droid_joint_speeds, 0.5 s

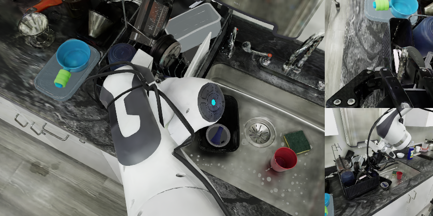R joints -13 7 37 -130 60 152 70, 548 299 237, 23 61 -76, 97 -20 14, 28. Camera 220 101 1000, 38 12 -92, 32 -95 0

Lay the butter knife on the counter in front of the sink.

[-0.01, 0.00, 0.00, 0.00, 0.00, -0.01, 0.00, 1.00]
